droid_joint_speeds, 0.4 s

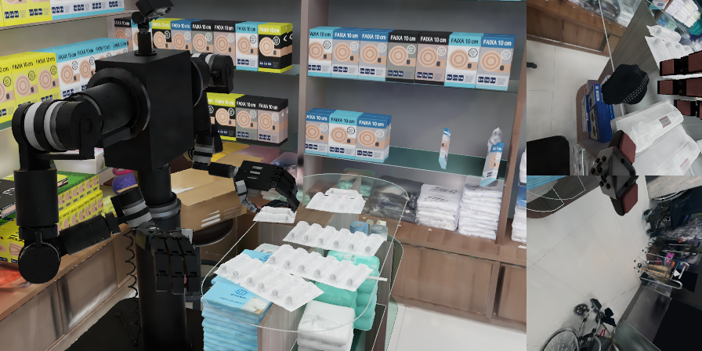R joints 96 -76 -131 -110 -91 87 62, 357 -491 108, 94 -3 -35, -2 -100 3, 117, tips -37 84 167, 68 210 227, 66 238 202, 64 257 170. L joints 89 76 138 114 67 -53 133, 328 263 21, 49 -56 -67, -72 -70 6, 83, tips -32 -94 158, 17 -194 196, -13 -204 163, -13 -221 132. Camera 995 -1610 873, -32 88 -34, 94 35 0

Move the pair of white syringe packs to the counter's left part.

[0.00, 0.00, 0.00, 0.00, 0.00, 0.00, 0.00, 0.00, 0.000, 0.000, 0.000, 0.000, 0.000, 0.000, 0.000, 0.000, 0.000, 0.000, 0.000, 0.000, 0.00, 0.00, -0.01, 0.03, -0.03, 0.00, 0.03, 0.33, 0.000, 0.000, 0.000, 0.000, 0.000, 0.000, 0.000, 0.000, 0.000, 0.000, 0.000, 0.000]
